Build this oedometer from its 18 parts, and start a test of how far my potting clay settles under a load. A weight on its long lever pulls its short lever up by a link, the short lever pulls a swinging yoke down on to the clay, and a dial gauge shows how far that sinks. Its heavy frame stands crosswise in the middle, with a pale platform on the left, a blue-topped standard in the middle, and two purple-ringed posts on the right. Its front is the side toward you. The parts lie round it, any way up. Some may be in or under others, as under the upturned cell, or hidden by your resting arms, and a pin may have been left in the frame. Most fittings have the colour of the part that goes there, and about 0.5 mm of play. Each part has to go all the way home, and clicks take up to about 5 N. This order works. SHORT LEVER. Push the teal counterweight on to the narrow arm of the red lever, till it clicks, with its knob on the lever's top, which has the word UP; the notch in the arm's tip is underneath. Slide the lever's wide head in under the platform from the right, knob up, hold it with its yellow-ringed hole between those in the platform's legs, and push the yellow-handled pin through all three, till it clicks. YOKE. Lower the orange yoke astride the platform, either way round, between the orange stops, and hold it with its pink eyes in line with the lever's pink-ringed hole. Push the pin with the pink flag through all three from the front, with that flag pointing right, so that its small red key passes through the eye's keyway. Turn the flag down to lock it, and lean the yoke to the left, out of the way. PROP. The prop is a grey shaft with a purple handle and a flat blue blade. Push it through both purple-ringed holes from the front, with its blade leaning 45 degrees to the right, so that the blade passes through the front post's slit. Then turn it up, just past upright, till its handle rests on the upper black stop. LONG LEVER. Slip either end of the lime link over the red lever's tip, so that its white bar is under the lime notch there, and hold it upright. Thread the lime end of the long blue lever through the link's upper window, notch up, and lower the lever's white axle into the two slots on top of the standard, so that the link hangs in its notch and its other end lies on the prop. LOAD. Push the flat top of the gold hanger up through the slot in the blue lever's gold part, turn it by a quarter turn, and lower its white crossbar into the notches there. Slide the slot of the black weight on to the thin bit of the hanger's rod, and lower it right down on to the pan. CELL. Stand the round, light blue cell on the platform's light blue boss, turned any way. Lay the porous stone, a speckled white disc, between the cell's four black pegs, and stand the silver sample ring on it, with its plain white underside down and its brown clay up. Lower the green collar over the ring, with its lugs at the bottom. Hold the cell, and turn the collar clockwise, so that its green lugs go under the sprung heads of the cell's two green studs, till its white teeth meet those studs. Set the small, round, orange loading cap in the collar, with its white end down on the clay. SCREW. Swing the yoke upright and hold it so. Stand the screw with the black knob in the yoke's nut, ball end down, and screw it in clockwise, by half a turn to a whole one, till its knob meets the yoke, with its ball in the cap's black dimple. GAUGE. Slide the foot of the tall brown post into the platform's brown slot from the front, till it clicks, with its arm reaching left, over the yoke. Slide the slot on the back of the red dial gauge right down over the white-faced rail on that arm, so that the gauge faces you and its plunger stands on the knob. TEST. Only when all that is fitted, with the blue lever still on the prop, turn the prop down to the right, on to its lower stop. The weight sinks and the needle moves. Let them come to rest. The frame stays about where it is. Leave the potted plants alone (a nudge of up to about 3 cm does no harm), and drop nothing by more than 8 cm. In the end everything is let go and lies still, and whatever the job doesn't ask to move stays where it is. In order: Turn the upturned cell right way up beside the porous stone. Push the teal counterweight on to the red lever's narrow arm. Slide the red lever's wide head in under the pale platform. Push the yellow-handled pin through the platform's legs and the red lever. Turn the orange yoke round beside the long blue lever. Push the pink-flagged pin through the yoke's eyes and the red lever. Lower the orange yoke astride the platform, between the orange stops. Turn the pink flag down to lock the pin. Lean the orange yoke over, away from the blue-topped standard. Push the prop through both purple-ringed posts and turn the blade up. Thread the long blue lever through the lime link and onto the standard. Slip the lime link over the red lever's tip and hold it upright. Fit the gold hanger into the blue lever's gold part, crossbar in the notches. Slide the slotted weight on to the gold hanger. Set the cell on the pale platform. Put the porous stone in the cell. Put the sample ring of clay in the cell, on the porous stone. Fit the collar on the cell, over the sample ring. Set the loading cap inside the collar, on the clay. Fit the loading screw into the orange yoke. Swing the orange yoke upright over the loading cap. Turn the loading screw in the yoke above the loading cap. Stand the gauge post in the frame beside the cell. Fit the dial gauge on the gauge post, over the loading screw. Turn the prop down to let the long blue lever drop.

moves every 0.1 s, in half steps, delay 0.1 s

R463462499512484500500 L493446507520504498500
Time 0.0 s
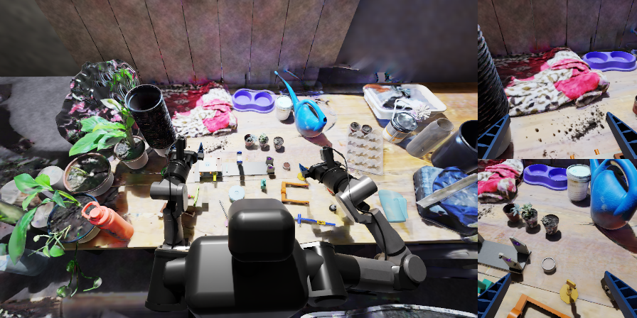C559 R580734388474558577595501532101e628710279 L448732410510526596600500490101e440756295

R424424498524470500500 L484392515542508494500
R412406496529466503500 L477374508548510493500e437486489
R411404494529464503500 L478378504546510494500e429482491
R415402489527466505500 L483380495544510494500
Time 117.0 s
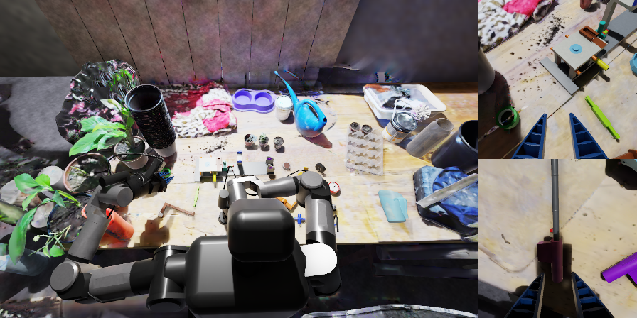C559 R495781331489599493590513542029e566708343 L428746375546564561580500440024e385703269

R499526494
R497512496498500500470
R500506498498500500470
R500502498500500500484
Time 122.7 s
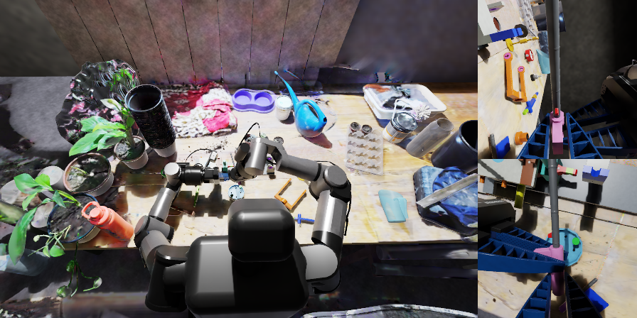C559 R503751371478597512594518529013e578693343 L504749376600501503501402481015e423739313

L502500500500502500489
L502500500500502500489
L502498498500500500489
hold
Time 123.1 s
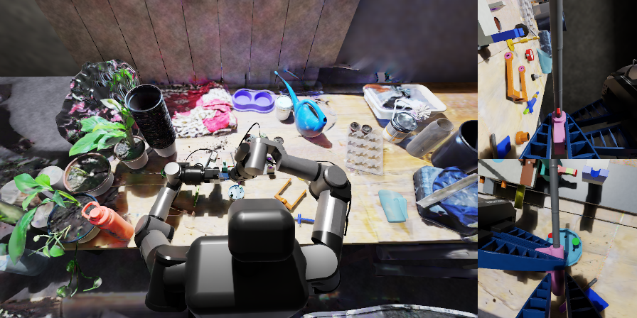C559 R503751371478597513594518529013e578693343 L504749376600501503501402481013e423739313

hold
hold
hold
R498500500500500500514
R498500500500500500513
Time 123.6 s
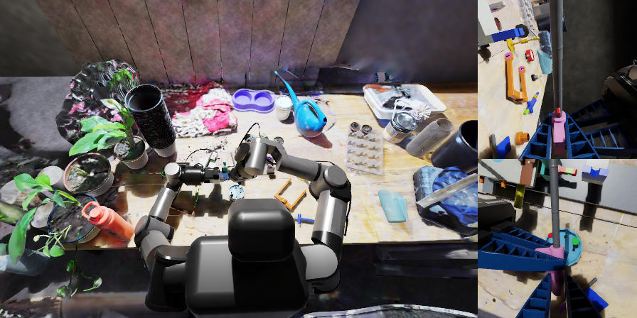C559 R503751371478597512594518529014e578693343 L504749376600501503502402481013e423739313

R500500500500500500510
L498504502
L498504502
L498504502
R504490499
R506482497
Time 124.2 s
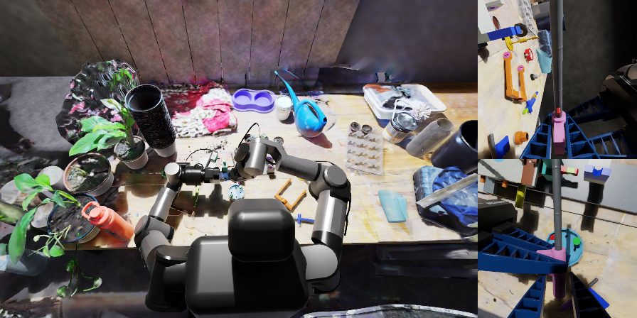C559 R503751371478597512594518530025e578693343 L504749376600501503501402481013e423739313

R506464497
R509454496
R506468501
R500488502
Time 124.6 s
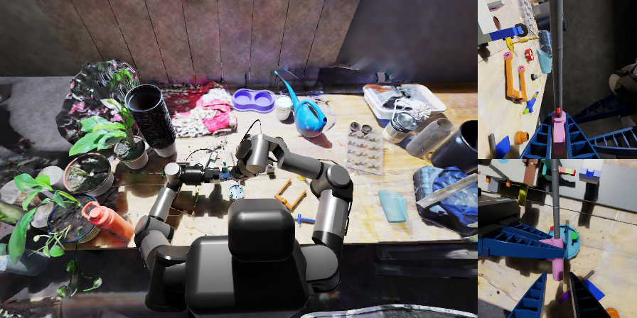C559 R504745370478597512594518529025e579690343 L504749376600501503501402481013e423739313

hold
hold
R507482550519500505500
R514468599540500507500
R525470615552498507500
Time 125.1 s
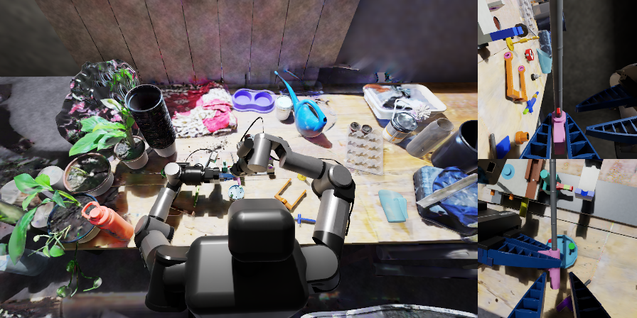C559 R505742377476594522593517531025e581690342 L504749376600501503501402481013e423739313

R530480608554494504500
R535490589553492500500
R534490573553488498500
R532492551552484494505 L500468500489508506490
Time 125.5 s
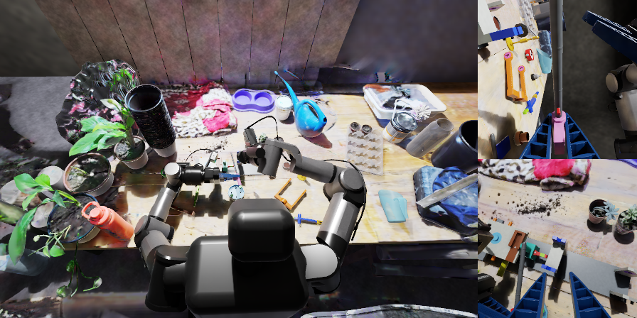C559 R511736400471577557591504541025e591691339 L504749376600501503501402481013e423738314

R531492537551484491505e551536470 L500436498478516514490
R523496514548480487500e547540469 L500440498472520525490
R518498499548480487500 L499466496463524533490
R513502481546478485500 L498480498462520538490
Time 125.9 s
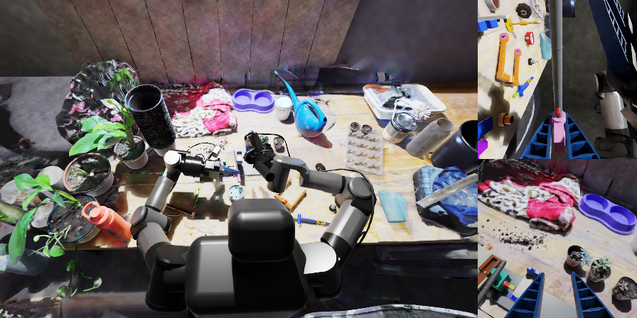C559 R516732407466551579584479550029e601697333 L504740375599513489514401500013e422729321

R508510466543476482500 L498480502465516541490
R503516451543476478500 L496482501468510545490
R497524440543476478500 L498482502468506549490
R489532427540474476500 L496484501471502550490
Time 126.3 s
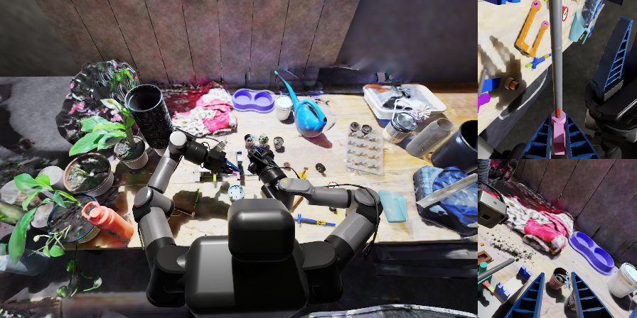C559 R516731400457525586570449550029e609705324 L503737375589538473544414524013e428713333

R489542417538474475500 L500482500473498550490
R483554408536474473500 L497482496477492551490
R482568402535474471500 L497484494481488552490
R478582400531476472500 L493488493485484554490
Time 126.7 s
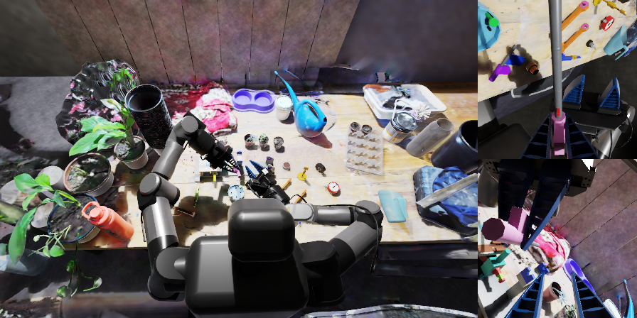C559 R512737383443507582548422541029e614714315 L503735375571562466570443543013e435699339

R478596404527478473500 L491490494487480553490
R487562443514488485500e500540465 L490498490493474550490
R499528484e501520482 L490504490497470549490
L490508492502468546490
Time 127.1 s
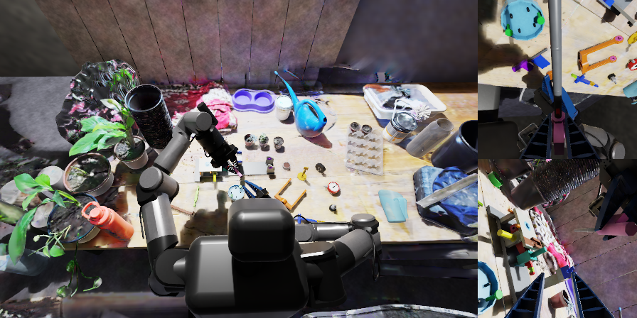C559 R509750369434504575532411532029e615722307 L501734373548582470576477561013e437689339

L493510495506464544490e491450494
L493512497510462541490e495450493
L492512499512460541490
L496512501515460536490
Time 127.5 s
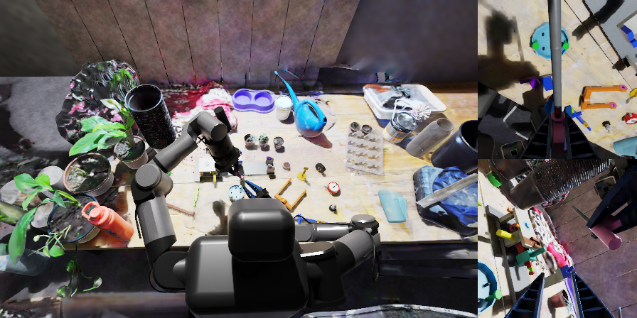C559 R509750369434503575532411532029e615723307 L500737372526595485559497581013e436681338

L496514501516458534490
L496516499520456531490
L500516498524456528490
L500518498525458524490
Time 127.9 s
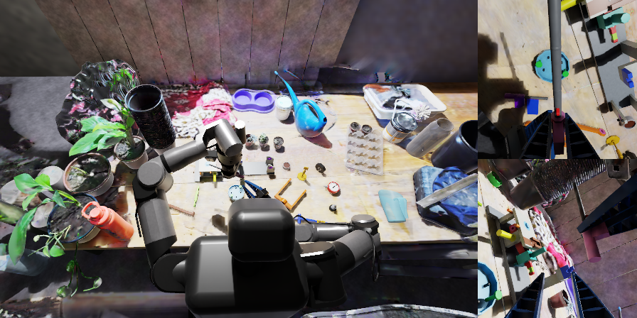C559 R509750369434503575532411532029e615723307 L499740373504600503527496596013e439675338

L500520500528458521490
L498544498525466516490
L499566496520474510490
L497546496507486507490
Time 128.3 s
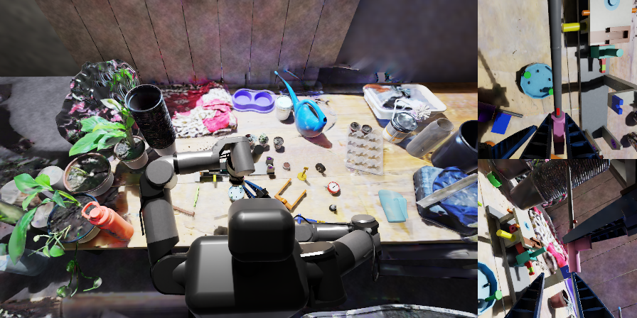C559 R509750369434503575532411532029e615723307 L499747374488597521499479598013e444672338

L499516494
hold
hold
hold
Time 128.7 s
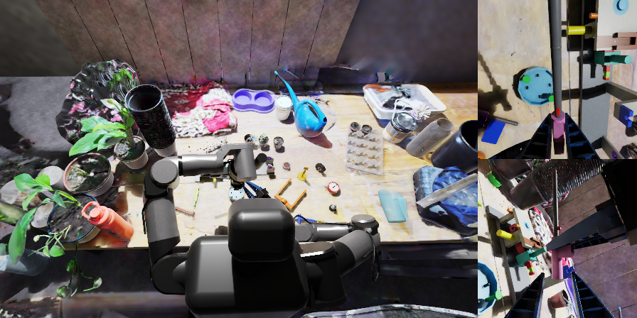C559 R509750369434503575532411532029e614723307 L499750373485596522497477597013e446674339

R494502509
R487502517498498500500
R487498519
R492496514
R492498510
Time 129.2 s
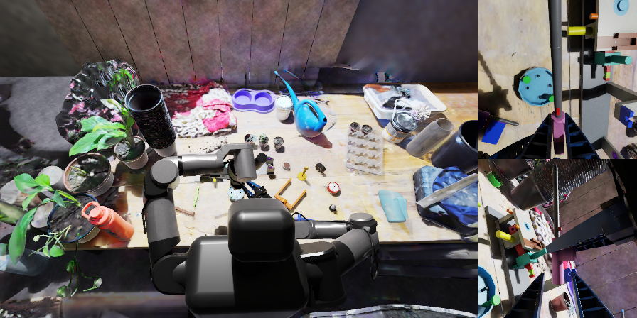C559 R507751371434504575531411533029e613723309 L499750373485596522496477597013e446674339

R492500510
R490498512
R494498509
R493498507
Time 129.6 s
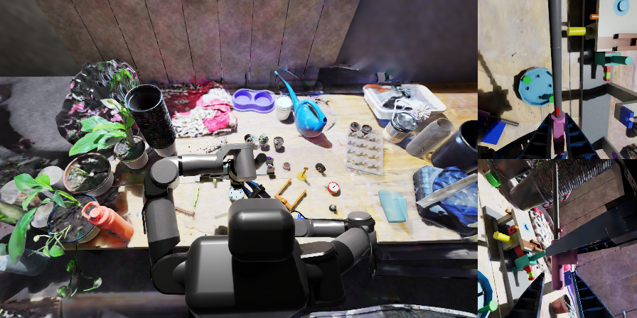C559 R505751373434504575532411533029e612724310 L499751373485596522496477597013e446674339

R494500509
R495498507
R498498502500500500470
R498498500498500500470
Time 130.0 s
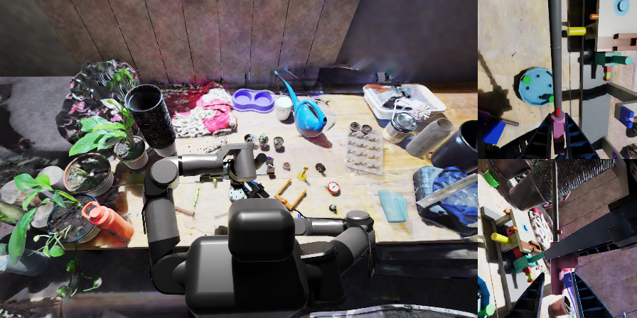C559 R505751374434504575532411533023e611724311 L499750373485596522496477597013e446674339

R498498500500500500484
R500496502500500500487
R500498502500500500487
R500498500500500500487
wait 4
L500502500500500500514
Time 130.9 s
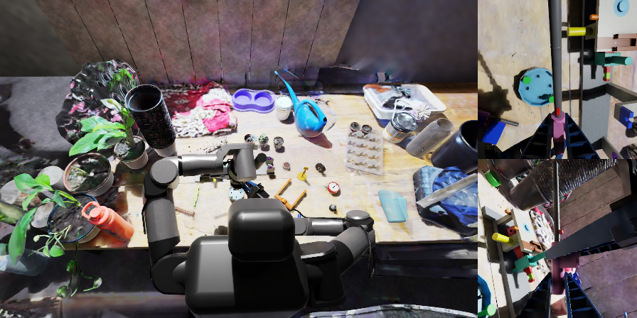C559 R504751374434505575531411534013e611724311 L499750373485596522496477597013e446674339

L500502500500500500513
L500500500500500500510
hold
hold
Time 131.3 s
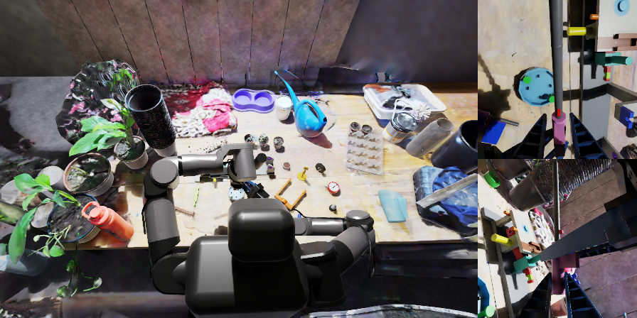C559 R504750374433504575532411533013e611724311 L499751373485596522496477597024e446673339

hold
L502490498
L503478495
L508450490
L510430488
L509452496
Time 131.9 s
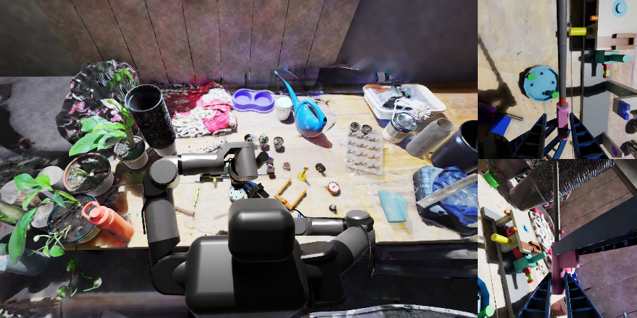C559 R504751374434504575531411533013e611724311 L500744371485597521496478598024e447671338

L502482502
L498496502
L498496502
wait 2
R506506531499506508490
R511510561501510518490
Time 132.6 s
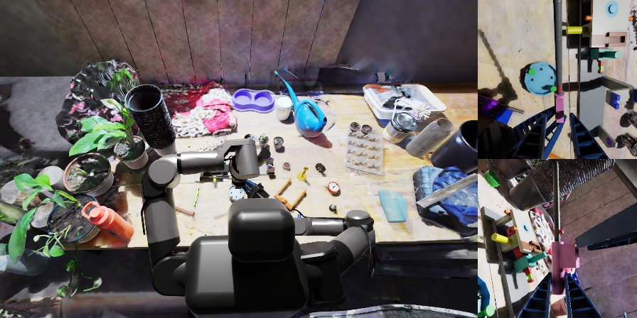C559 R505751376434504575533412533013e611724311 L501740371485596522496477597024e447669337

R548486562503514526490
R585466553502516530490
R608460545503516528490
R611462538502512524490
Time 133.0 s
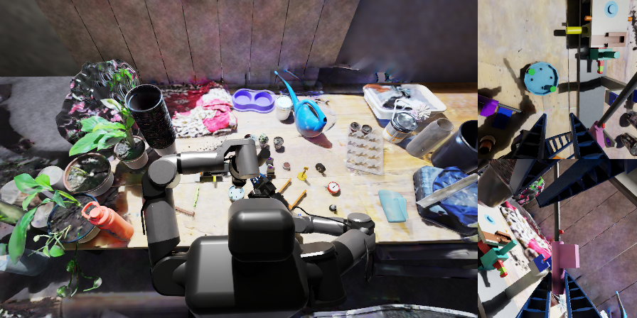C559 R517747387442491581553420529013e612725308 L500740371485596522496477597024e447669337

R613464528502508520490 L502506522507524505500
R616466521503506518490e540460462 L506512546514546512500
R618472511503502514490e541452460 L510524545515550514500
R623478504500500510490 L515530538515552514500
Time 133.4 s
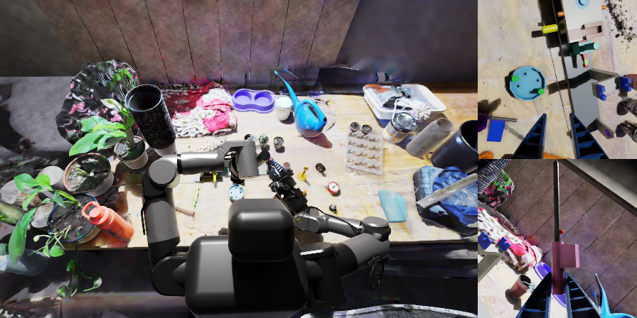C559 R540739392448480583567430525013e620715302 L501741378486594532519471594024e447669338

R623484496492496503490 L518534531515552516500
R620490488488492500490 L521536527513552516500
R620504480478490492490 L528540519513552514500
R620516476467488486490 L531540515513552514500
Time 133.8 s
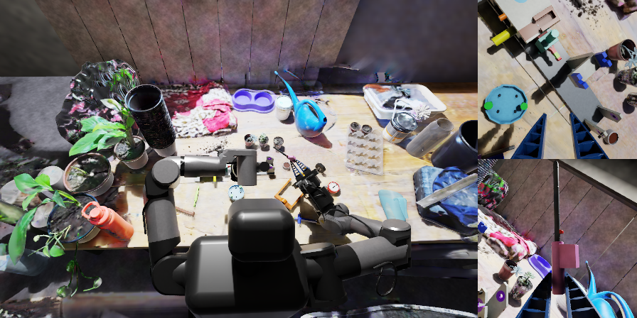C559 R564736390444485582568435534013e628699295 L506747385492588547556465575024e447672339

R618526478458492479490 L536540506513552516500
R612530481453496476490 L537540503515552516500e501532508
R607528486453502476490 L542542494515554516500e501536508
R605526495453508476490 L545544490515552514500
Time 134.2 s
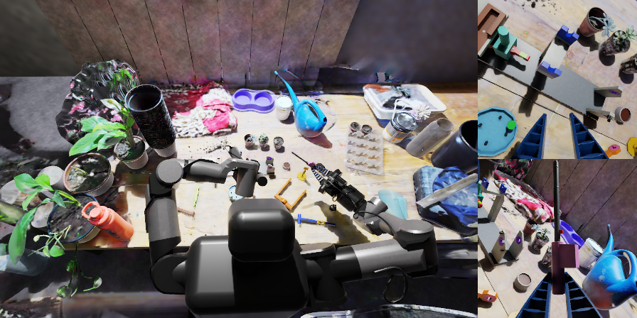C559 R588743385440520577558443559013e629679289 L513753388503581559584466543024e448677340

R559508501475506486490 L550542483515552514500
R518490507499502494490 L549542479517552515500
R496496501 L554542472519552515500
L555544465519550513500
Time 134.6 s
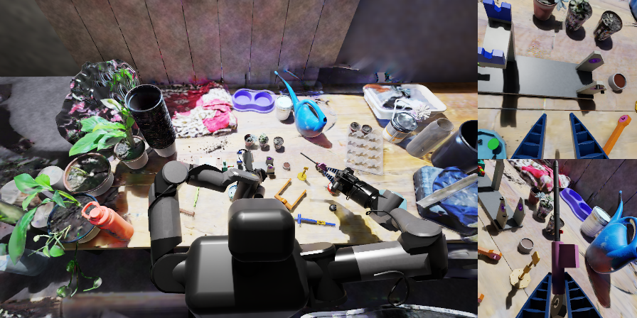C559 R599746385445537575555448566013e628672286 L524760386519573566596472503024e450682341

L557542459521550512500e513542506
L559542455523552512500e513546504
L559542446522550510500
L559542444524548510500
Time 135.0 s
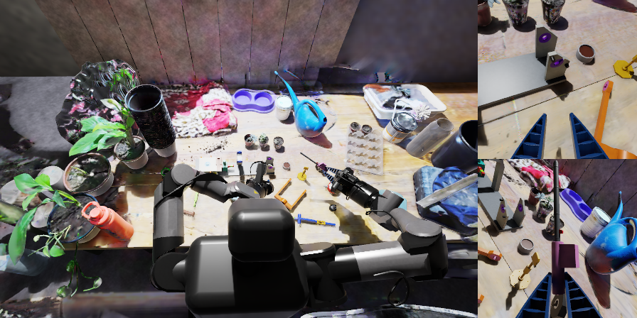C559 R598745385445537575555448566013e628672286 L536767379538563568592484464024e453689341

L561546436526548509500
L561548432528548509500e513574495
L533534457515528505500e501556496
L505518485
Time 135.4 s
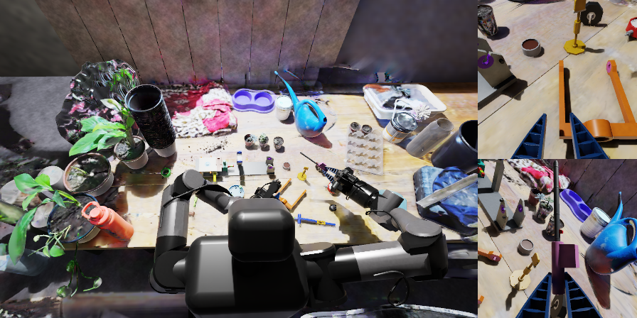C559 R598745385445537575555448566013e628672286 L549774368556553563575500434024e457698341

L500504498
L501504496
L501504496
L501504496
L501502496
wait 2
L512514512
L523526526
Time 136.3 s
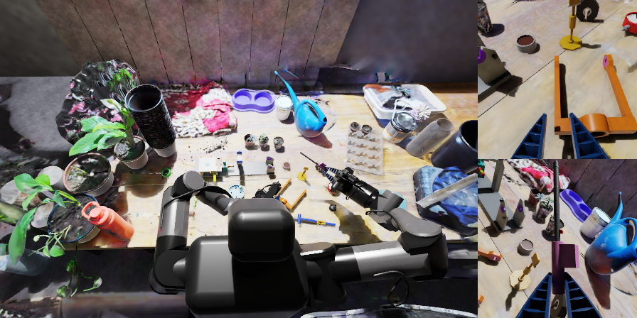C559 R598745385445537575555448566013e628672286 L549776368557553563574499433025e457701341

L527528536
L529528535e508544490
L526526532e504548489
L524524528
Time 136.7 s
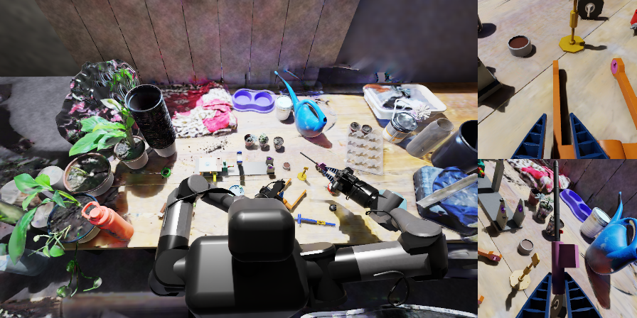C559 R598745385445537575555448566013e628672286 L555781374557553563574500433025e460706340

L518514521
L510510512
L505508505498500502476e497518494
L502504500498500502476e493516497
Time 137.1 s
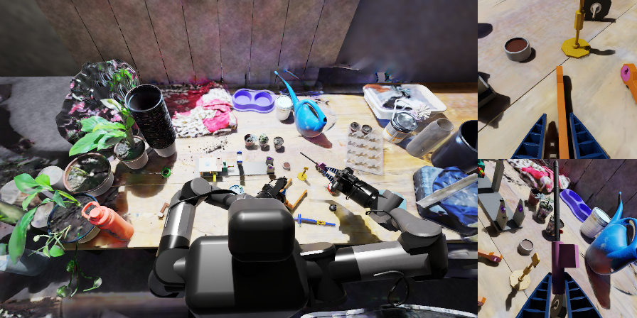C559 R598745385445537575555448566013e628672286 L558784378557553563574500433018e462710338

L500500500498498498489
L498498502500500500493
L498498502500500500493
L498498502500500500493
L500494502
L500488500
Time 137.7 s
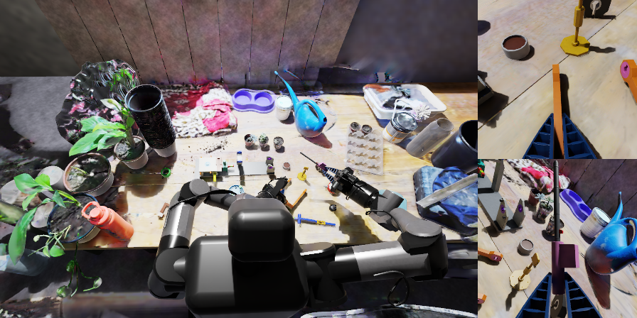C559 R598745385445537575555448566013e628672286 L558785378557554562574500433008e462712338

L500472500
L500460502
L503448504e489478506
L502442502e487476506
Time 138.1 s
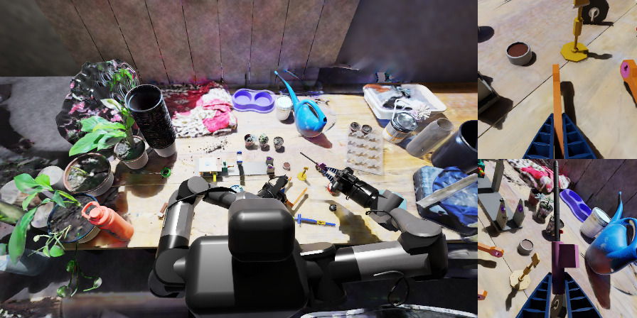C559 R598745385445537575555448566013e628672286 L558779378557554562574500433008e461709339

L502462502
L502484502
hold
hold
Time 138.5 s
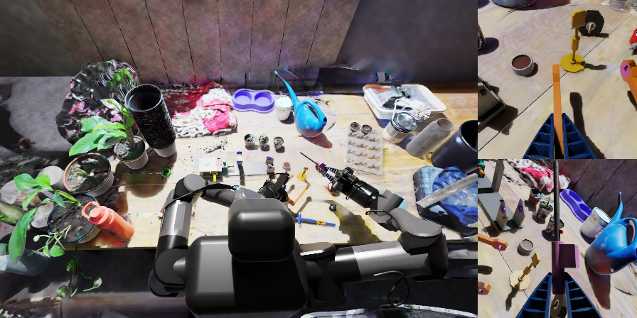C559 R598745385445537575555448566013e628672286 L558774378557554562574499433008e459705340

hold
L500454500486484492493
L498410498469466485493
L500384500466462480493
L494388499466462480493
L467404500466462482493
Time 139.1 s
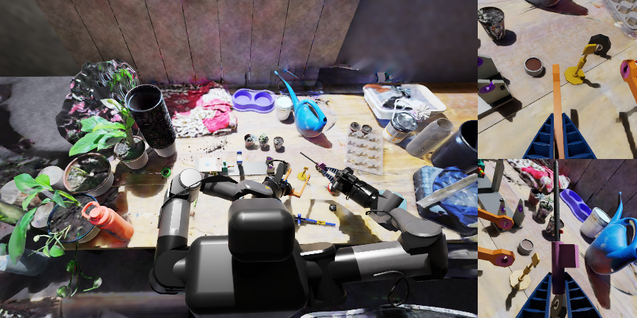C559 R598745385445537575555448566013e628672286 L556757378547563562587479455008e459697341

L449414499466464482493e458474504
L423444502464462482493e437496499
L409470501462460481493
R451514489489508506490 L394490501462460483493
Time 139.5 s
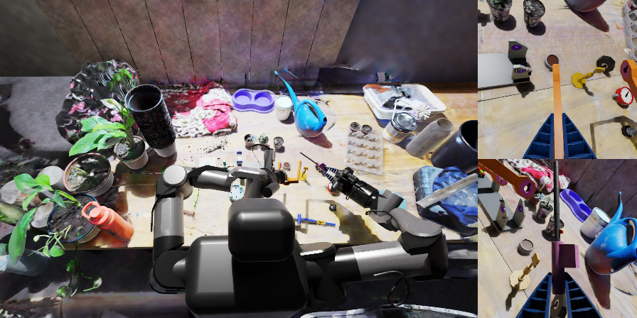C559 R598745385445537575555448566013e628672286 L544743377539573556591460489008e450692341

R404526477478514514490 L394496501464462482493
R376526468473514519490 L392500502464460482493
R385522474477514517490 L392502502464460482493
R423510482486506511490 L437502501480478490493e450518483
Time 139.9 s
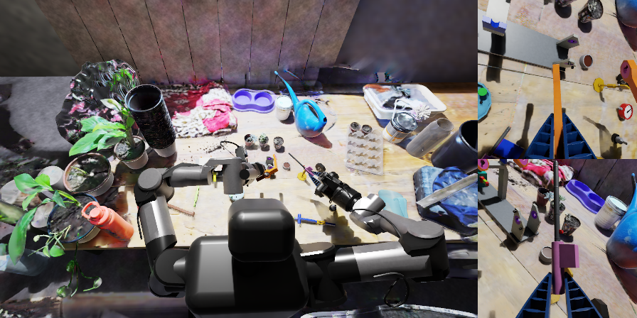C559 R581751381450543575566463565013e628670285 L521742377535582545583451527008e432693338

R417516479484508513490 L437502501478476490493e451518479
R396524477479516516490 L414502496466468484493
R359532463469518522490 L389500506464460482493
R339540456464520523490e503582558 L391500504462458483493
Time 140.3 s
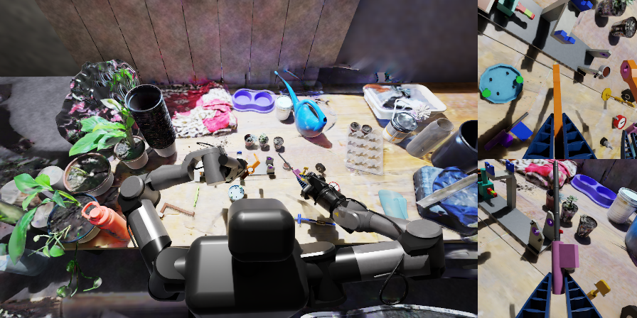C559 R568753379453546575573473562013e628674288 L505743376535588534569452553008e419695332

R319548446456520526490e495608580 L393500504462458483493
R301560433450520526490e479634606 L391502504464458482493
R290568423446520524490e456656626 L394506507462458483493e451514456
R289570415443516523490e428666637 L394508509462458483493e465516464
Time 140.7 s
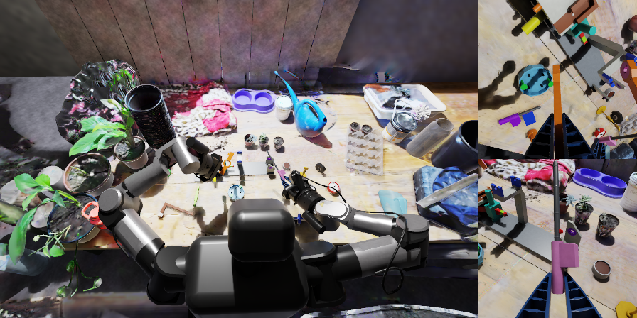C559 R549756377457549576585493553013e626687297 L483742377538590520544464582008e406695323

R300558417451510521490e402658630 L412518530462458483493
R331526446469508522490e390628600 L426530550462460483493
R368522469475514519490 L460544568462460481493
R373524473475516519490 L482552581462460483493
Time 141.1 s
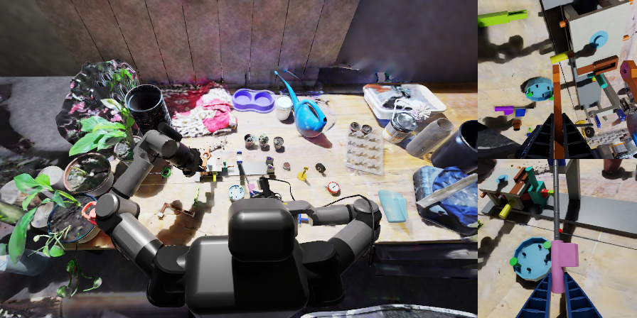C559 R515767364458565563589519540013e609715319 L465747384546589507513486598008e405698321

R375524472475516519490 L499532549478478490493
R376524470475516519490 L503508514493494497493
R376524470475516517490
R376526470475516517490
